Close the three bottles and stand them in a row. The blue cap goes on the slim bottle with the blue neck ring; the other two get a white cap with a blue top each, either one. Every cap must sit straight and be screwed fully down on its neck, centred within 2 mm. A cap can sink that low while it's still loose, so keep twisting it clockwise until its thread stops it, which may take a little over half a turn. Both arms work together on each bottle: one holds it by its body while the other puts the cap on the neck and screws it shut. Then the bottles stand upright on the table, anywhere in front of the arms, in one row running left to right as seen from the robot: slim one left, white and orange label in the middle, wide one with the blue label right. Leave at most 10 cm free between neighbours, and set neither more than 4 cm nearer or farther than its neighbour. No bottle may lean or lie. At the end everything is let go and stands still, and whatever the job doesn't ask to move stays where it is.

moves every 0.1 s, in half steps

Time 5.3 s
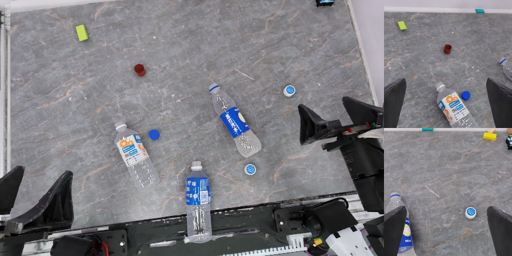C580 R561616286480516597598504519086 L436602253511510599598484491085

R500516504493496491466 L494512501494494501500
R501532510486494483466 L488524501490488501500
R510568521462486461476 L496560498472486503500
R517594529442482441500 L502592496454482506500
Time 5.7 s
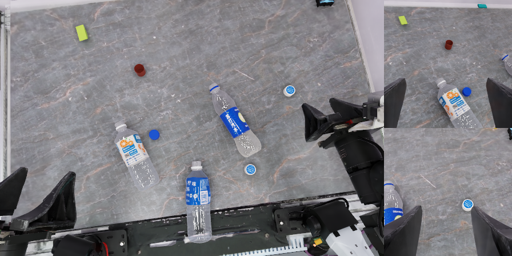C580 R561621288480524595598499521052 L436604252510513599598484492085

R523604536419466421500 L525628486423482511500
R523598536406452412500 L540648472399480519500
R523586536400436417500 L564632450385480520500
R529580530399430425500 L580606432381478517500
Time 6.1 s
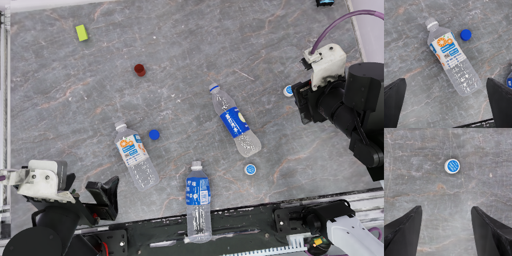C580 R565644298488578562585476547052 L450628249508563577600493495085

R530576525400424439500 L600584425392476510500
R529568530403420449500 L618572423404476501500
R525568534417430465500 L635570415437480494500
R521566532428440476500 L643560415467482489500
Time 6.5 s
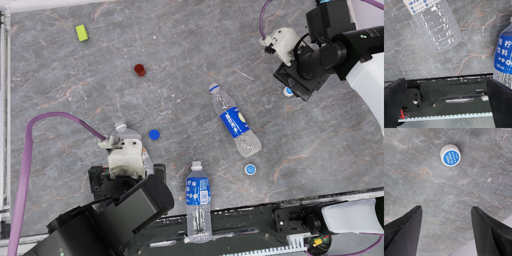C580 R568656307496598522562485577052 L468641242497590542600502503085

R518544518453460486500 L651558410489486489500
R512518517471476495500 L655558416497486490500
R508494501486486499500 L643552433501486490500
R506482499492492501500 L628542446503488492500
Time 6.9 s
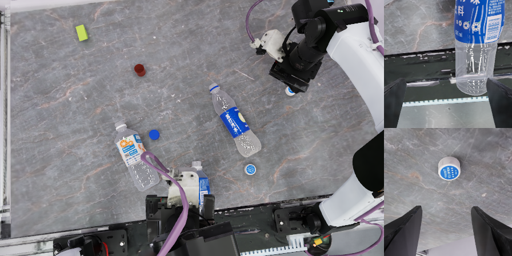C580 R570665312500600502549498587052 L492655224496594535600504500085

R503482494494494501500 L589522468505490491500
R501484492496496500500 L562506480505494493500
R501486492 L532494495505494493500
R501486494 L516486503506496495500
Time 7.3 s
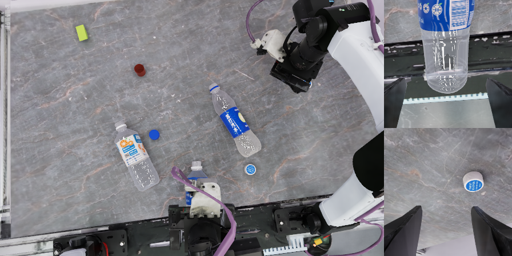C580 R570664311500600501548498588052 L502659220498594534600502501085

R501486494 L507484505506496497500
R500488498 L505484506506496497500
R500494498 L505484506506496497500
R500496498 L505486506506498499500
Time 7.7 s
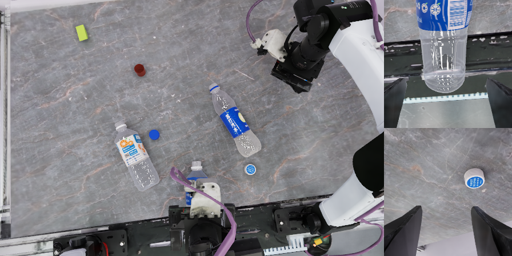C580 R570663311500600500547499588052 L502659220498594535600501503085

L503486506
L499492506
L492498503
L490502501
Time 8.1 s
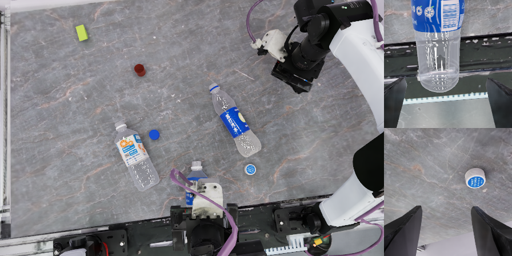C580 R570663311500600500547500588052 L504657221500593537600499503085

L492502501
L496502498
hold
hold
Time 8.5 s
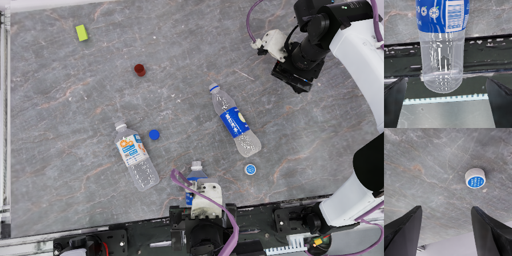C580 R570663311500600500547500588052 L503657221498593537600501503085

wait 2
R511502507 L506508499494504497500
R521508514502504500500 L510516501487506493500
R551518530504512502500 L511542511471508491500
R574530545506522501500 L512566517455510488500
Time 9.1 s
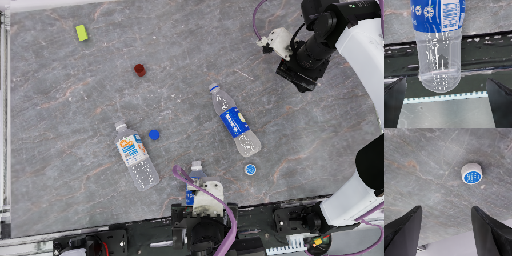C580 R573663311500600500549500587052 L504658220500594535600500501085

R571568550506526501500 L502602522447506493500
R556604545504528500500 L501624512447506493500
R524614524500516500500 L504612496461506495500
R502612504494508499500 L503590490477506494500
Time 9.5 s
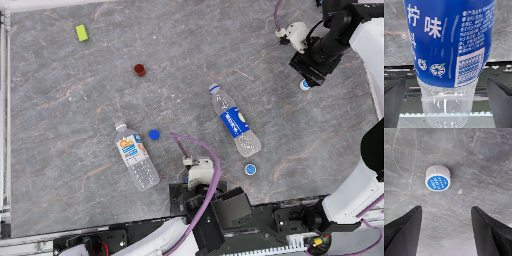C580 R585674318499600504561497579052 L500675225496599513600504504085

R495582490492504499500 L507550489487504491500
R495558488494504499500 L503530492491504493500
R495540488494504499500 L501518492493502495500
R495532486494502499500 L497516492494502497500
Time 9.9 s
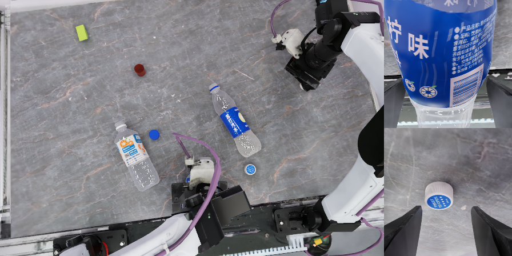C580 R585679318499600503561498579052 L502679225498599511600501503085

R495528486494502499500 L495514492492502497500
R495528486494502499500 L493514491492502499500
R495528484492502499500 L493514491492502499500
R494528482492502499500 L493514491492502499500
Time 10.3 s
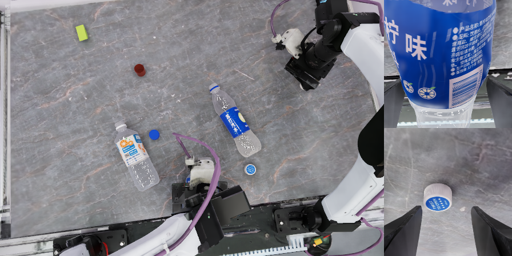C580 R585680318499600503561498579052 L502679224499599511600501502085

R495526484492502499500 L493512493494502499500
R495520488494502499500 L498508496
R496510496
hold
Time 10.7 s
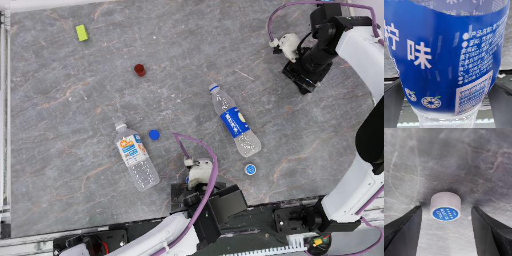C580 R584683316499600500562501578052 L501681224499600508600501501085

hold
hold
hold
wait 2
R502498500500500500470 L498500500500498500463
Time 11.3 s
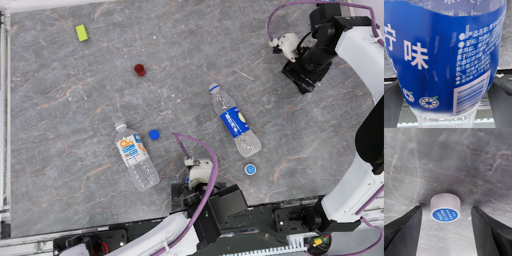C580 R584683316499600500562500578048 L501681224500600508600500501080

R502498500500500500470 L498500500500498500463
R502498500500500500478 L498500500500498500474
R502498500500500500493 L498500500500498500488
R502498500500500500493 L498500500500498500488
R502498500500500500493 L498500500500500500488
R501486494498500500490 L494488501500500502490
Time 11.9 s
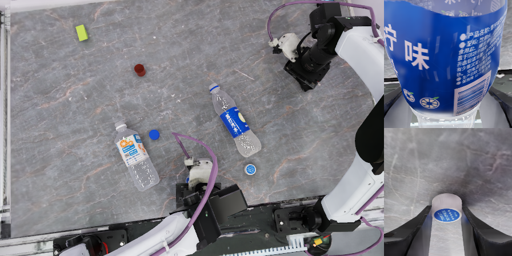C580 R584683316499600500562500578030 L501681224500600508600500501062

R501474486494500501490 L490478501500500504490
R494444480494502501490 L496448520518506498490
R488412477494504501490 L499420538533512491490
R451380474 L502386590570522478490
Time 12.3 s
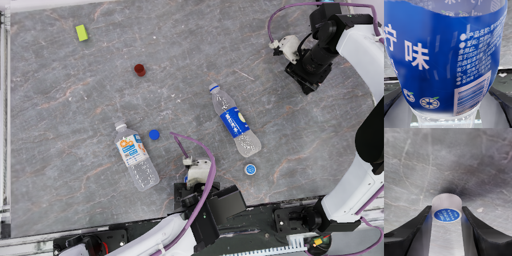C580 R583680313500600494563505578030 L500677226500599514600500500062

R415354468 L510360634603530463490
R373344453507486507490 L496358655629530466490
R352344443507472515490 L485366664644524473490
R346354440509434535490 L482382656640514489490
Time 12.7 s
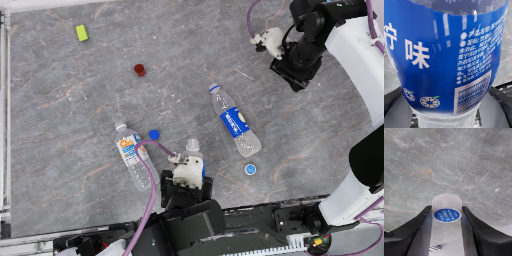C580 R565661308498600497554503584030 L495663244520578560598490481062

R346362440513404553490 L485386646633504500490
R354364443524376564490 L492384633618498511490
R357360449537362573490 L491384621606494519490
R363354454553356576490 L490382609593490526490
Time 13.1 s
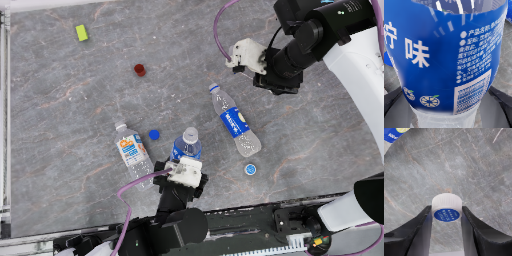C580 R545644300473596499502502600029 L492655261519542589596511474062

R366350458565354576490 L485390604583486533490
R370342460577362575490 L481398598574486541490
R374338457585368573490 L480398592568486546490
R380344461582390565490 L477394597567488556490
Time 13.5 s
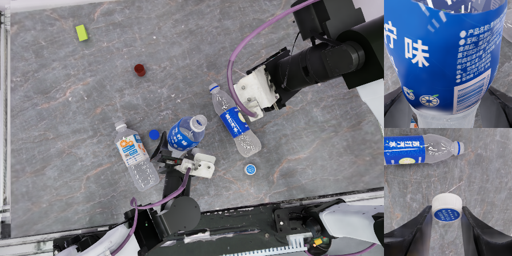C580 R529625295445583501449465578029 L488648275509516598589542485062

R386348464579408557490 L475392601566490562490
R397384475560436545490 L473400601558492561490
R410414484547456536490 L479404598551496554490
R433444490530472525490 L493408579539500533490
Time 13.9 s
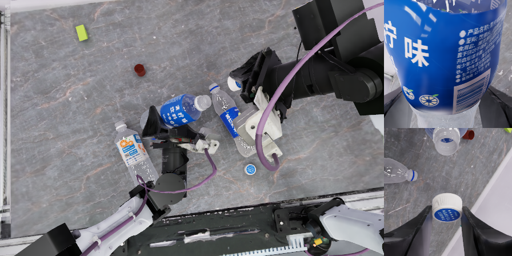C580 R518614291432573501437441551029 L481645289501501600570571499062

R453464492520482520490 L506414562532502515490
R471474491511488515490 L515428535524504502490
R481476490507492513490 L522442520520506494490
R483472489507492513490 L523452510515508491490
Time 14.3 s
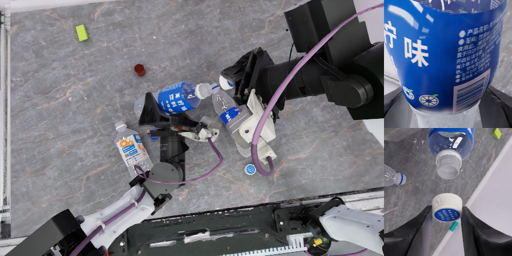C580 R514613291430571502437437545029 L479640295500494600562578505062

R485472489507492513490 L523456508515506489490
R487472489507492511490 L521456508515506489490
R487472487507492511490 L521456508513506489490
R489474489505494512490 L519462506511506489490
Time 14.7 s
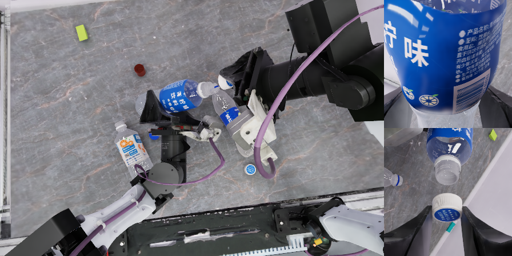C580 R513612291428569502438434543029 L481637296501490600564577507062

R491480493505494510490 L512476503507504493490
R494490497502496504490 L506486501506502495490
L502494500
R500506504
